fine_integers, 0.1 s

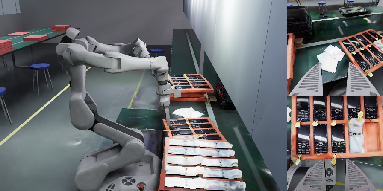R 307 -253 100, 14 0 -99, 2 -100 0, 63. L 354 86 210, 63 -25 -74, -37 -93 -1, 81. Base. Camera 119 -1758 815, 3 94 -34, 100 -3 0
30700,-25260,10024,-31326,-348,-2234,6261,35388,8612,20975,27631,-5336,10699,8099,0,0,0

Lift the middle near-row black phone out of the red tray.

30686,-25287,10003,-31332,-352,-2230,6211,35392,8624,20962,27635,-5339,10700,8084,925,-260,37
